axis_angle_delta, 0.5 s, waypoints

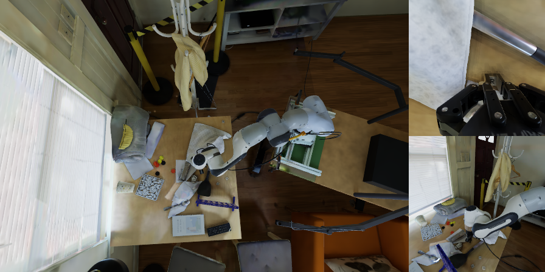R 576 486 17, 1 1 -100, -58 82 0, 18. Camera 494 621 1552, 8 -23 -97, -94 -34 0

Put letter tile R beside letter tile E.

position: -6.8 -0.9 6.7; rotation: -0.08 0.10 -0.99 8.8; gripper: 0.0
